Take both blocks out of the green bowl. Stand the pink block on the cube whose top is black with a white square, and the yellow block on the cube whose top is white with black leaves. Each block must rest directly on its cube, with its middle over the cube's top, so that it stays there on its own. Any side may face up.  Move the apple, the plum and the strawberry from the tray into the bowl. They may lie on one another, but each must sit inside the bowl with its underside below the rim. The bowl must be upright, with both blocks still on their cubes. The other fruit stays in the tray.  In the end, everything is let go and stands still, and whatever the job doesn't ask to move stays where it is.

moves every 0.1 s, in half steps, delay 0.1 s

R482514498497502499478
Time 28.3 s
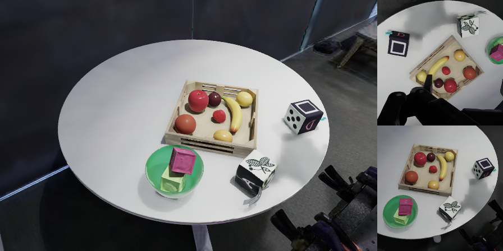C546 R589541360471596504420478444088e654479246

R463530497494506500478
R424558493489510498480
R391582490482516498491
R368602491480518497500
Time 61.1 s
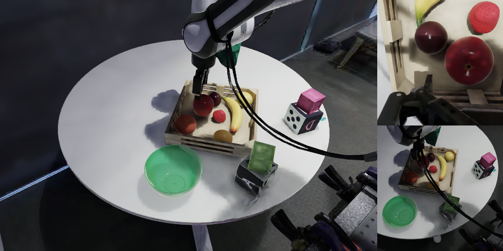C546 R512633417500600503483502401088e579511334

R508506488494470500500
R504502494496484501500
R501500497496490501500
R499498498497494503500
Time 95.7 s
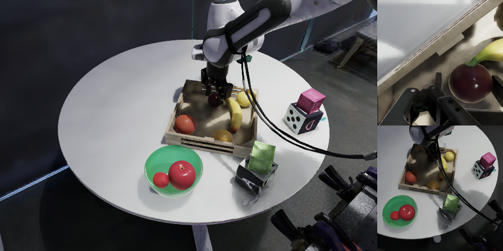C546 R526649429501600500561500421067e587524347

R501498497498500501460
R501498497498500501460
R501498497498500501460
R501500497498500501460
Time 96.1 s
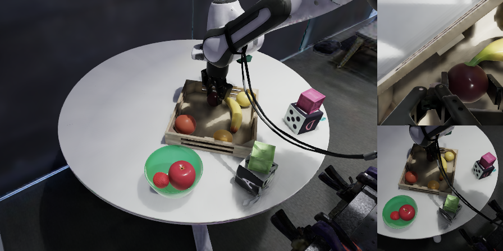C546 R526648429500600500561500421053e588524347

R501500497498500501460
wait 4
R496472495
R495446493
R477412457499504503490
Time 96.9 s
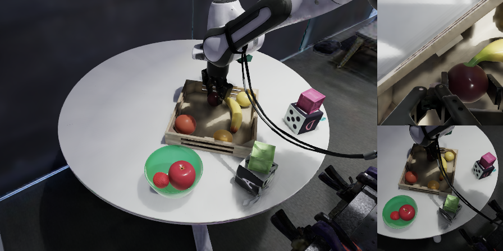C546 R526647429501600500561500421053e588521346

R463386420498510505490
R444398371496514506490
R437416336494518507490
R432442318496520506490
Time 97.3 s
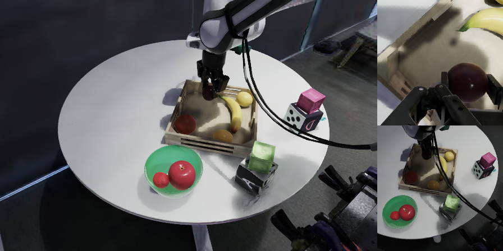C546 R517632417498600498557500418053e588510340

R431460314497522508490
R432468318499522509490
R435468324500522511490
R434466328500524511490
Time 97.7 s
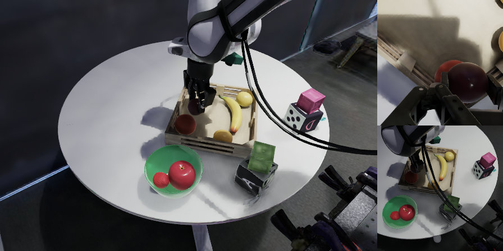C546 R505628388494600495550498413053e586498329

R434462333500524511490
R432462333500524511490
R429464337498524511490
R428474341498524511490
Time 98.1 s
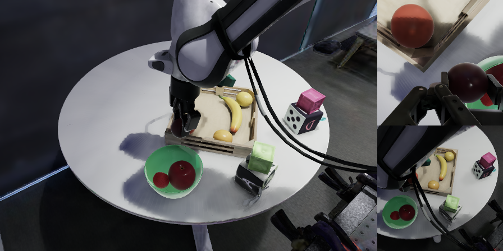C546 R493624361490599494541498409053e584491319

R429484347499522513490
R444504387500518511490
R459518421501516508490
R476516466500512506490
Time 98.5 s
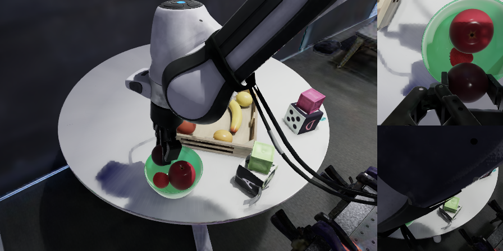C546 R484623339486599493534498406053e581488312

R486510497502510506490
R488504513502508506490
R487502516502506506490
R485502512502504506490
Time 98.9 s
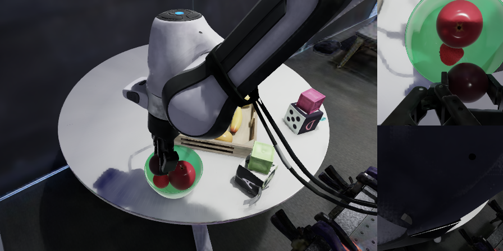C546 R484624337486599493532498405053e580488311

R485502510502504506490
R486502508501504504490
R489504504
R492504501
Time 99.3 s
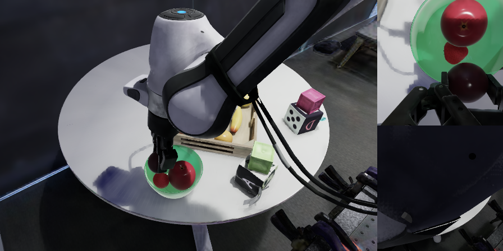C546 R483624339484599494531499405053e580488311

R494504500
R494502500
R494500502
R495500504
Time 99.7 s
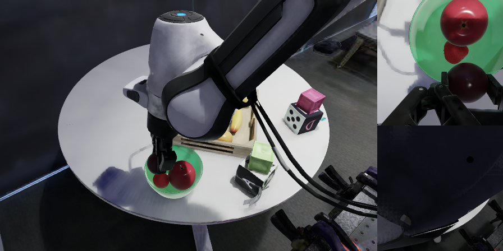C546 R483625338484599494530499405053e580489311

R497500503
hold
hold
hold
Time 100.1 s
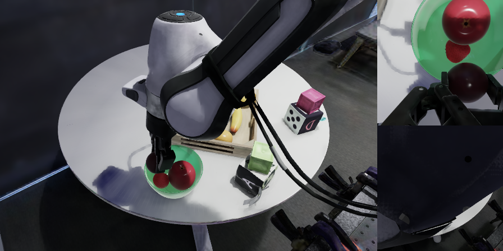C546 R482625339484598494530500405053e579489311

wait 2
R508518488500472500490
R514540475500446500490
R516556475500438500490
R516562479500440500490
R510552492500460500490
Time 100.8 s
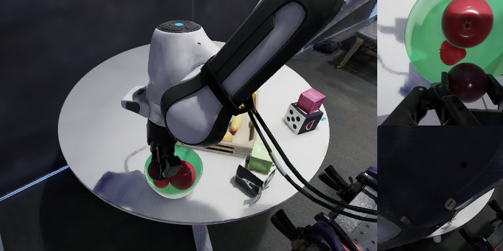C546 R484631335486599491552499415053e578492313

R502540499501476502490
R495520504501486504490
R493508505501490504490
R495500504501492504490
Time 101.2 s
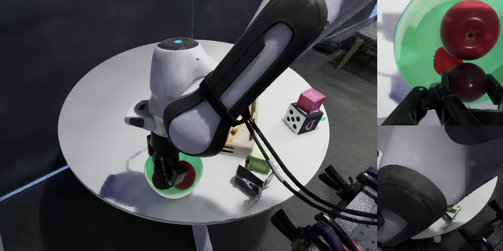C546 R485636335488599489559498419053e576495316

R495496504501492504490
R497496503501494504490
R499496503501494504490
hold
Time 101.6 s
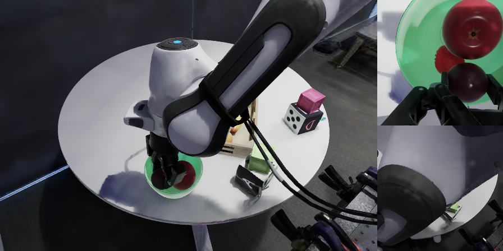C546 R484636335487599489560499420053e576495316

hold
hold
R503502497
R503502497
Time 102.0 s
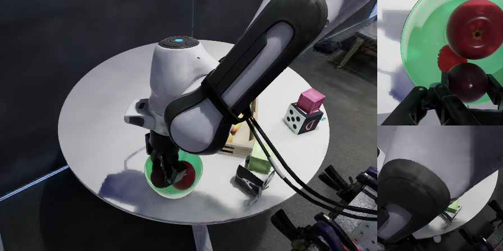C546 R484636336486598489561500421053e577495317

R503500497
hold
hold
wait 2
R503498501500500500514
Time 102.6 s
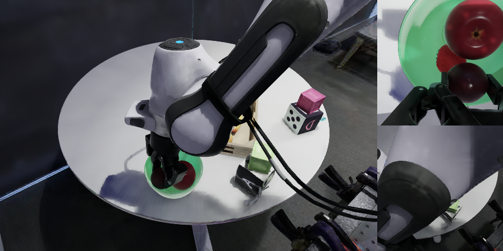C546 R484636335486598489561500421053e577495317

R503498501500500500511
R503498501500500500511
R503498501500500500505
hold
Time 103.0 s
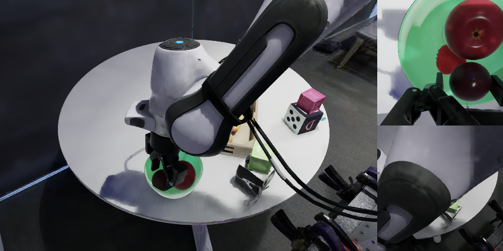C546 R484636335486598489561500421065e577495317

hold
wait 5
R499474498
R499450496
R499414496
